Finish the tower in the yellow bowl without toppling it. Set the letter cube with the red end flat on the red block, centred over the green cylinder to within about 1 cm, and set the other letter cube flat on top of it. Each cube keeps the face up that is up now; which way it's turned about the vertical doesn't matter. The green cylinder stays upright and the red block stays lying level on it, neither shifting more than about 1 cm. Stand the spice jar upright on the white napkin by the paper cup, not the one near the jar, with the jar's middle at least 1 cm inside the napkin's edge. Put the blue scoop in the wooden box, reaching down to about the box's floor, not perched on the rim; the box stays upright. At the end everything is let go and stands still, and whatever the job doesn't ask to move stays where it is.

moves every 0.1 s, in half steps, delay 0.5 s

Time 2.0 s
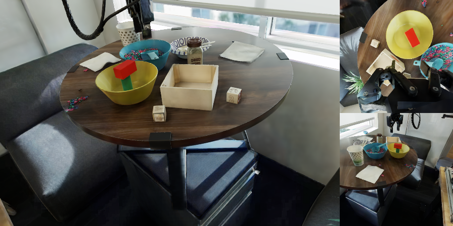C538 R483554401501600496464504593069e388460335

R586510558506526486500
R577508553505522488500
R569508546504518489500
R561506542503516492500
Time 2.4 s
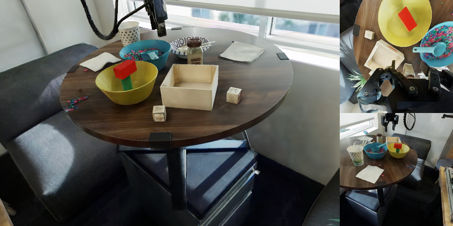C538 R493556408507600499475503597069e393464340

R555502535501514493500
R548500530501510493500
R542500526501508493500
R536500523500508496500
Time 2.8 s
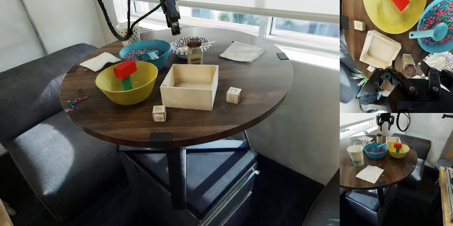C538 R502558414512599501485501599069e398468344

R533498522500508496500
R532498520500506496500
R529498519500506496500
R526498516500506496500
